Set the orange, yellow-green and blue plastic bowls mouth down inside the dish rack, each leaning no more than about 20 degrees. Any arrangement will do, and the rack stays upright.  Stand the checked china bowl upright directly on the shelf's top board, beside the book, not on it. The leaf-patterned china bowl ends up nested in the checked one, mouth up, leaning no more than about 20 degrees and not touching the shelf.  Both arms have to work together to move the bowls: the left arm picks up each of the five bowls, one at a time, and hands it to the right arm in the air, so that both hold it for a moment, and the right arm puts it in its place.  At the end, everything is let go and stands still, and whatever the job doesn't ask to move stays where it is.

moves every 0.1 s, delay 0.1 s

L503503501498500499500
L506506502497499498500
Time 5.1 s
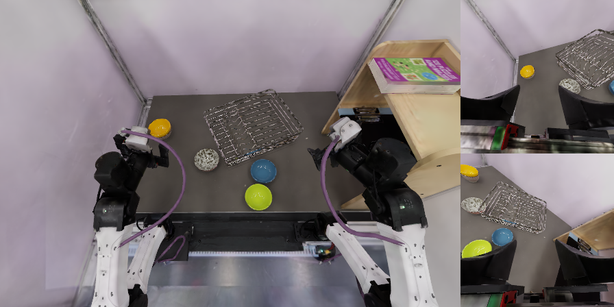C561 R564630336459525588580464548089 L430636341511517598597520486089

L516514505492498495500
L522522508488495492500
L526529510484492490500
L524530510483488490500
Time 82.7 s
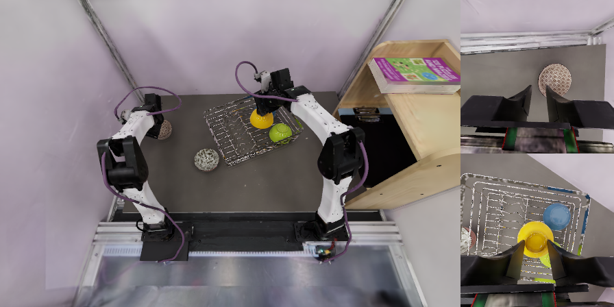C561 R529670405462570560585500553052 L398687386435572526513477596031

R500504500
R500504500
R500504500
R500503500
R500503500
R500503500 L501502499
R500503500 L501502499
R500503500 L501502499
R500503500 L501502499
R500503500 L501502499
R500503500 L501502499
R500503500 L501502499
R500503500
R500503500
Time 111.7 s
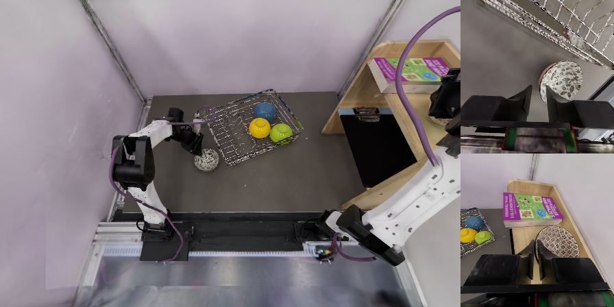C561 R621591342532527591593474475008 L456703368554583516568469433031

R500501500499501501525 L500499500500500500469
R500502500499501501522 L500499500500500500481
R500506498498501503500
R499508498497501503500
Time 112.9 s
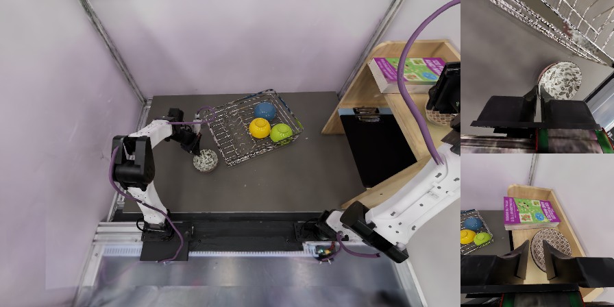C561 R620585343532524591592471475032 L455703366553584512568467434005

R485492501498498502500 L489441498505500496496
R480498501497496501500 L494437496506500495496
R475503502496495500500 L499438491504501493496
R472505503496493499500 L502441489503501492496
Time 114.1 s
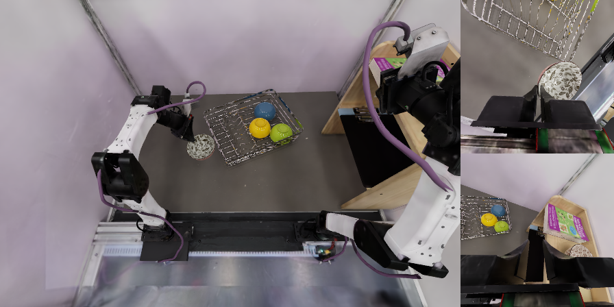C561 R589591347502532595590459512032 L458667365561577519565465433005

R473516508502490491500 L544451503504499485496
R471515508503489491500 L547455506504499484496
R471516508503489491500 L549456511505499484496
R470518508503489491500 L550459515506499484496
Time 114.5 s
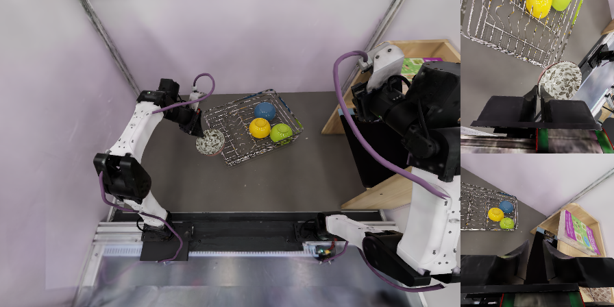C561 R578599348490535593584452527032 L470660365565573520563462433005

R469519508503489491500 L552463517505499484496
R469519508504490491500 L553466518505499484496
R469520508504490492500 L553467519505499485496
R469521507504490492500 L553466520506499485496
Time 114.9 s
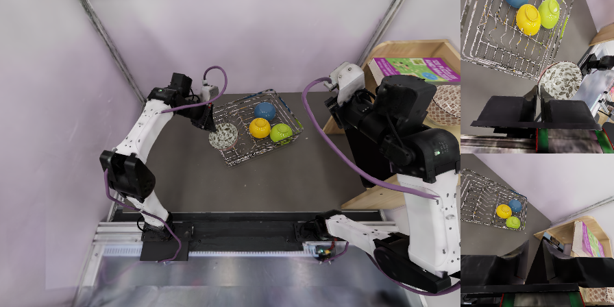C561 R566608350478538590574446541032 L483657369570568521561458433005

R469520507504490493500 L553465521506498485496
R468520507504490493500 L551465521507498485496
R467521507504490494500 L550466521507498485496
R467522506504490494500 L550466522508498485496
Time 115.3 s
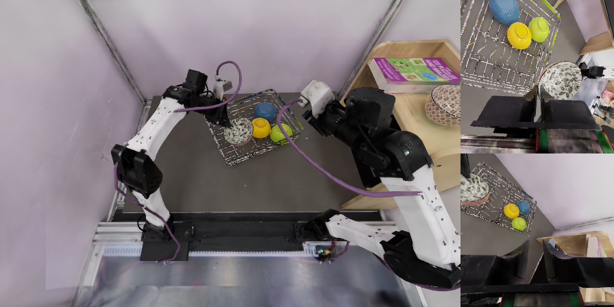C561 R555616351470541586563441550032 L498654372575562521558454433005

R467523506504490494500 L549466523508497486496
R466522505505489494500 L549465522509497486496
R465523505505489494500 L548464522509497486496
R467522505504490495500 L545463520510497486496
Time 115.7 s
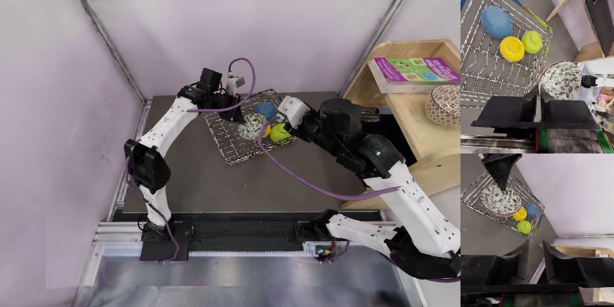C561 R544625351462543582551436558032 L511653375579557523556451433005

R476516506504493496500 L535463518509497487496
R479514507503495497500 L530463517509497487496
R482513506503496497500 L526463516509497488496
R482514504502496497500 L525463516510498488496
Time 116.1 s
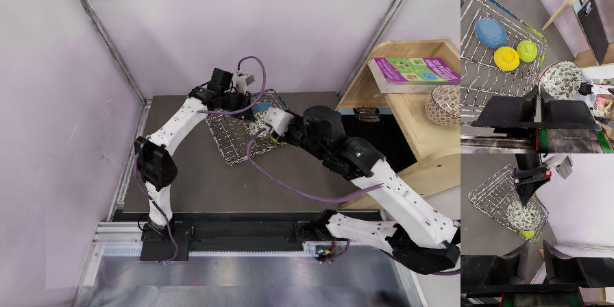C561 R537630351457544579544433561032 L519652378581554525555449434005

R484514504502496497500 L524464513510499489496
R487513504502497498500 L522464512509499489496
R490511504502497499500 L518464512509499489496
R491510503 L517464512509499489496
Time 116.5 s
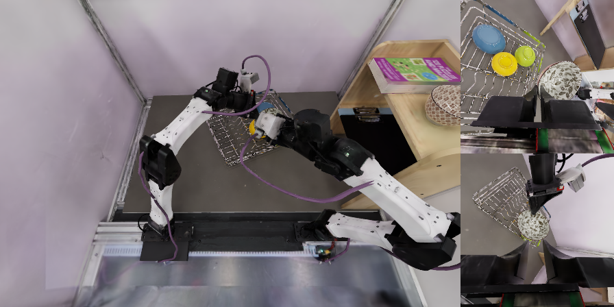C561 R533633352455545577539432562032 L524652379582551526554448434005

R491509503501498499500 L516464511509499490496
R489510502501497499500 L516463510509499490496
R489511502501497498500 L517463510509500490496
R492510502 L514464509509500490496
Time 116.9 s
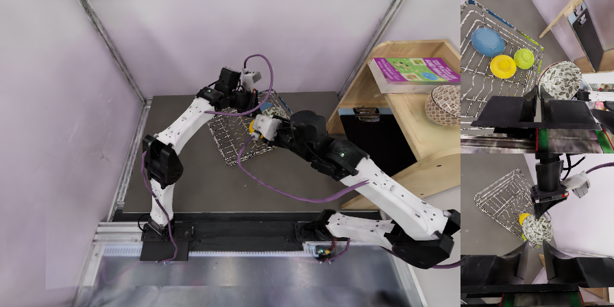C561 R530634352454545577537431562032 L526651379582550527554448434005

R495507502 L511465509509500490496
R497506502 L508466508509500491496
R498505501 L508466508509500491496
R498506501 L507467507508500492496
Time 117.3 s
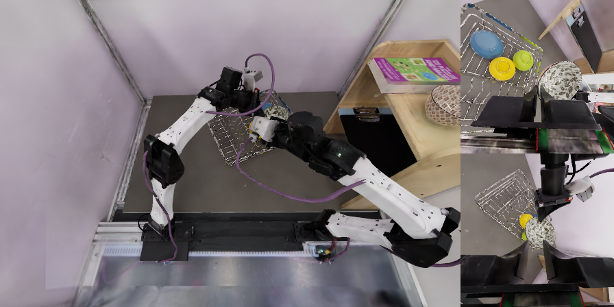C561 R530635352453545576536431562032 L527651380583549527553447434005

R498506501 L507467507508500492496
R499505501 L507469507508500492496
L506475505507500493496
L503485502504500496496
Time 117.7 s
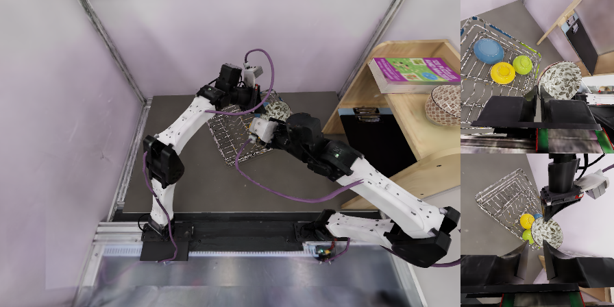C561 R529637352453545576535431563032 L529645382585543531551448431005

L501490499502501498496
L500493498
L500494497
L500497497
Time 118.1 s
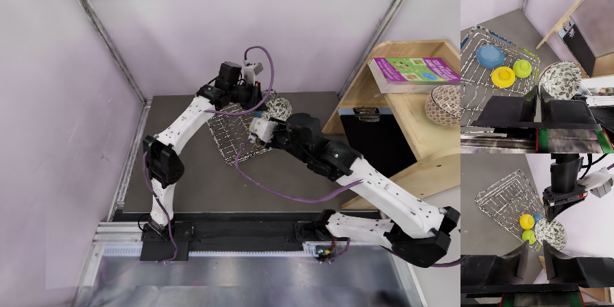C561 R529636353453544576536430562032 L529643383586541532550449430005

L499500497
L499500497
L499500497
L499500498
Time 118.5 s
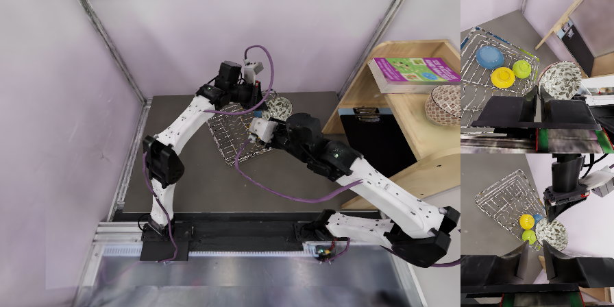C561 R529636353453544576536430562032 L530643383586541531550449430005

L498500498
L499501498
L499500499
hold
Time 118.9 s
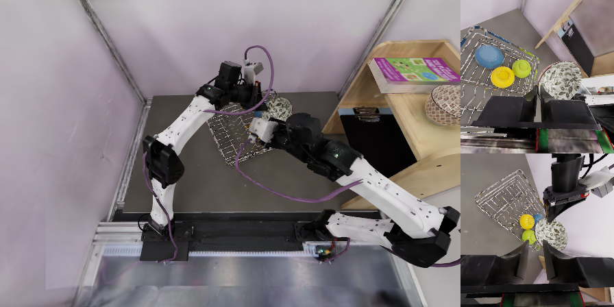C561 R529636353453544576536430562032 L529643382586541531550448430005

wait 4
R498502502
R495504505
R490509513
R484514520499501499500
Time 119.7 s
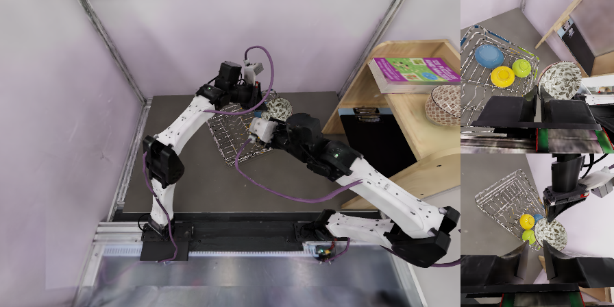C561 R529637353453544576536430562032 L529643382586542530550449430005

R485513519
R488513519
R493507518
R494506519502500502500
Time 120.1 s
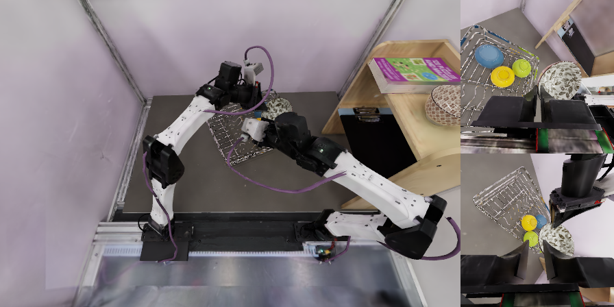C561 R525642357455547576534431563032 L529643382586542530550449430005

R494507517
R496508515
R497507512
R499506511
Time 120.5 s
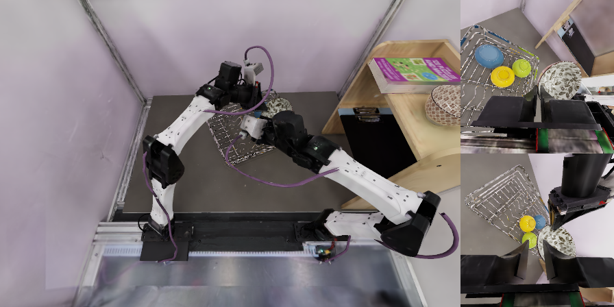C561 R525644361456546577535430562032 L529643382586542530550449430005

R499507510
R498506509
R498506509
R498506509
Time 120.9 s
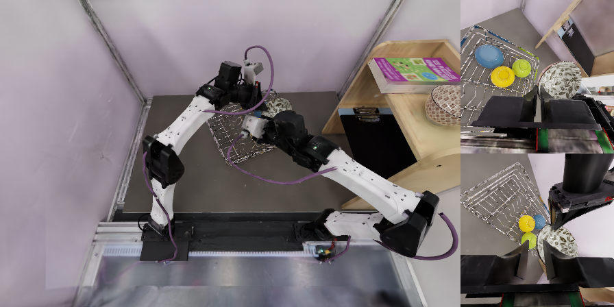C561 R526646362456546577535430562032 L529643382586542530550449430005

R498505507
R497504506
R497502505
R496501504
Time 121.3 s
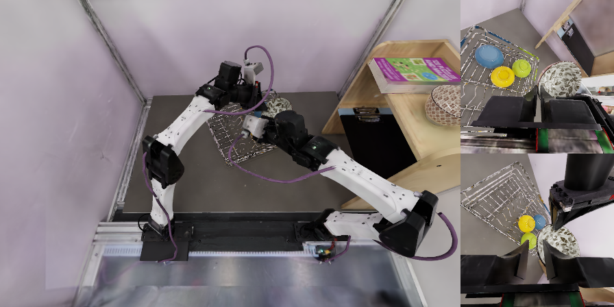C561 R526646363455546577535430562032 L529643382586542530550449430005

R497502504
R497502504
R498502504
R498501503
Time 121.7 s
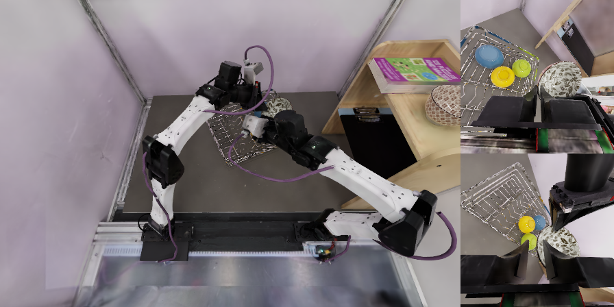C561 R525647364455546576535430563032 L529643382586542530550449430005

hold
hold
hold
hold
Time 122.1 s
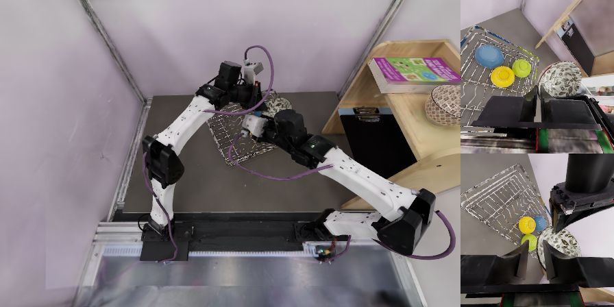C561 R525647364454546576535431563032 L529643382586542530550449430005

hold
R501499500500501500468
R501499500500501500468
R501499500500501500480
R500501498499500500493
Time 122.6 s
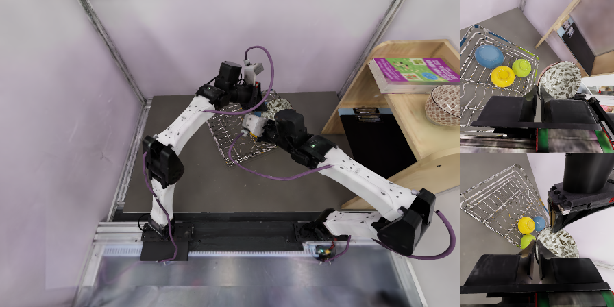C561 R525647365454545577535430562008 L529643382586542530550449430005

R500501498499500500493
R500501498499500500493
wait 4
L500499501500499499527
L500499501500499499527
L500500501500499499524
R499493503503500502493 L498509499
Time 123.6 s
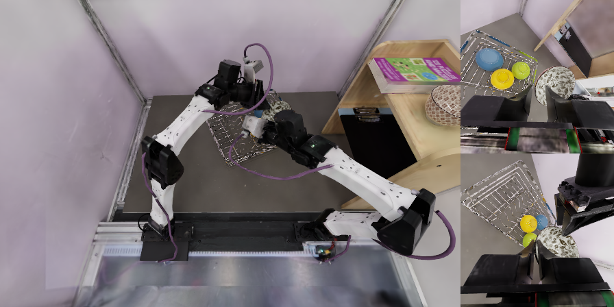C561 R526650363455550574534432566008 L530638382587537532548449429030

R497490505505500502493 L498518499497500504500
R497490505505500502493 L498523500496500505500
R497490504505500502493 L498523500496500505500
R499491504504500502493 L495519500495500505500
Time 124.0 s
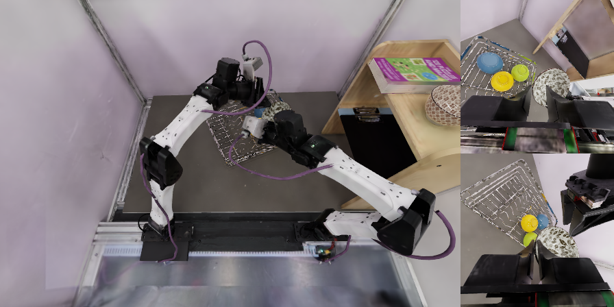C561 R525649364454548575535432565008 L530637382587536532548449428031

R499493503503500501493 L492514500496500505500
R504492501502501501493 L487504502497500504500
R507490500502502501493 L483494503
R517480498503504502493 L480487503
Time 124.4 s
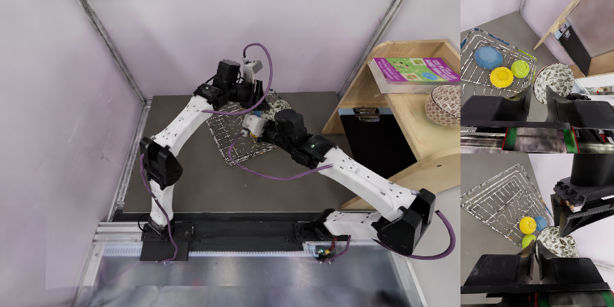C561 R525648364454546576536431564008 L528640380586541530549448430031

R525468495504506503493 L478482505
R526468495504506504493 L484488503
R530461494504508504493 L488490500
R531457494504509505493 L491491499
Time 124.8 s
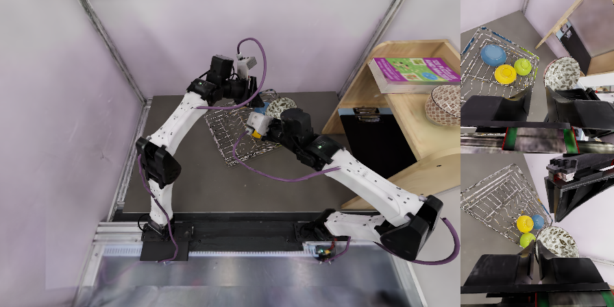C561 R530642363455542579540430560008 L523638382585542531550448431031

R534453493504510506493 L491490499
R529462494503509505493 L491489500
R530462492503509505493 L490488500
R530463492503509505493 L490487499503501499500
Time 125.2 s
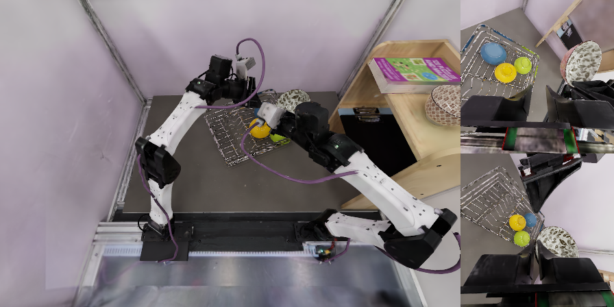C561 R537631363459536584547430554008 L522638382585543530550447432031

R534459491503510506493 L489487498503501499500
R529465492503508505493 L490487498503501499500
R529462490503509505493 L490489498
R529462490503509506493 L490492497
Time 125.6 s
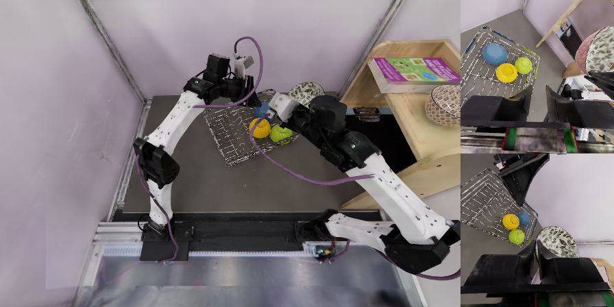C561 R543622362463531587553430548008 L521636382586541530550448430031

R533459489503510506493 L489494497
R528467491502508505493 L490495498
R529466489503508505493 L490495498
R529465488503508506493 L489495498
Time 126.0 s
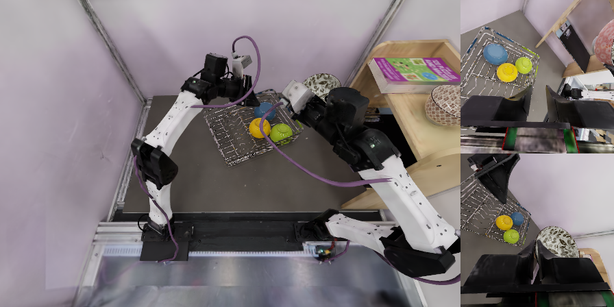C561 R550612361468526591560431541008 L519636382586541530549448430031

R532461488503510506493 L488496497
R526467488503508506493 L490495497
R526466488503508506493 L490495497
R527470488502508506493 L490495497
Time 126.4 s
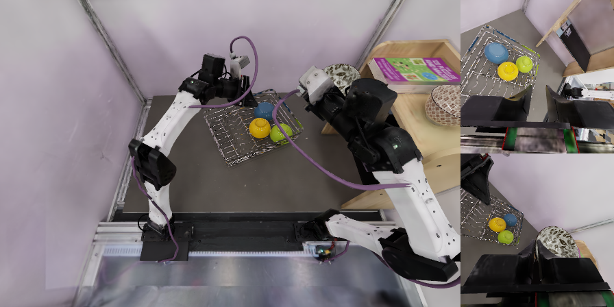C561 R557602359473520594566432533008 L517636381586542530550448431031

R532465488502510506493 L489495498
R524472491502507505493 L490495499
R522474492501507505493 L490495498
R523478492500508505493 L490495497
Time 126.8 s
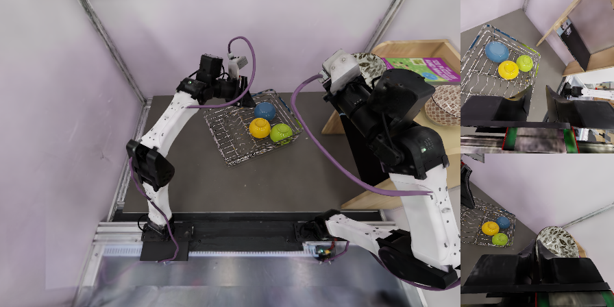C561 R565591356480513597572434523008 L516636381586542530550448431031

R528473491501509506493 L490495497
R522478491501507505493 L491494499
R523477490502507506493 L490494499
R523477490502507506493 L490495498
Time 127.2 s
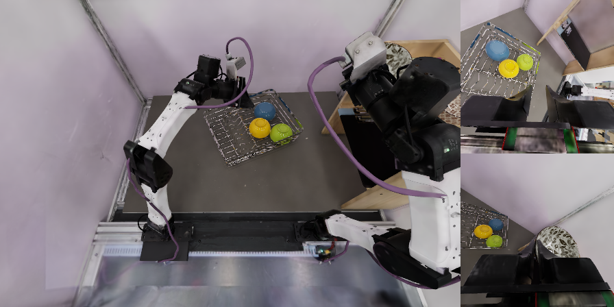C561 R573582354489508599577437513008 L514636380586542530550448431031

R529473491502509507493 L489496498
R521480492501506506493 L491495498
R520482490502505506493 L490494499
R521484490501505507493 L490494499
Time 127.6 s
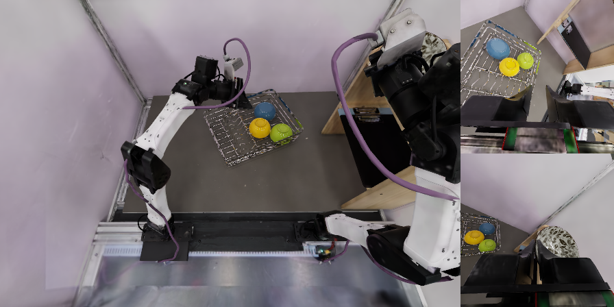C561 R582573352500502600581441501008 L512636379586542530550448431031

R528480489502508508493 L489495498
R533479488503509510493 L488495498
R533484486503509511493 L487494498
R531490487501508511493 L488494498503501498500
